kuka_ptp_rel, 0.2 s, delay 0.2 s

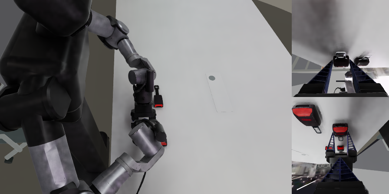R joints -22 -50 32 -112 -81 61 37, 284 -53 122, 2 65 -76, -100 3 0, 0. L joints -41 34 -61 -94 64 50 -54, 280 -56 30, -2 -54 -84, 100 -3 0, 53. Camera 257 -518 960, 4 58 -81, 100 -6 0

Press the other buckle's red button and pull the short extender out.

R: PTP_REL {A1 0.88, A2 -1.50, A3 -1.32, A4 -0.02, A5 -1.97, A6 0.30, A7 -1.62}
L: PTP_REL {A1 -0.42, A2 -1.65, A3 -0.34, A4 1.29, A5 -0.79, A6 -0.02, A7 -0.56}
L: GRIP(12.4)
